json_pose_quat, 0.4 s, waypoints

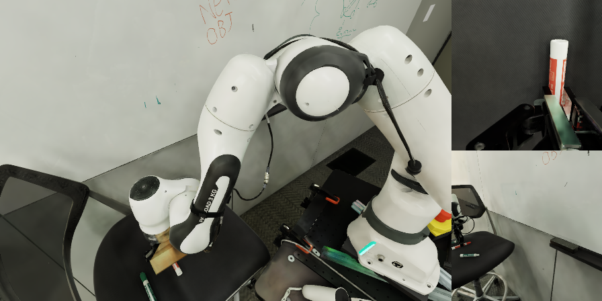R 439 414 -91, -2 0 -100, 19 98 0, 17. Camera 93 528 653, 51 -55 -67, -74 -68 0
{"arm": {"position": [0.439, 0.414, -0.091], "rotation": [0.009, -0.098, -0.995, 0.001], "gripper": 0.017}}

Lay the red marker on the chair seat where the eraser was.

{"arm": {"position": [0.443, 0.415, -0.090], "rotation": [0.000, -0.098, -0.995, -0.001], "gripper": 0.000}}
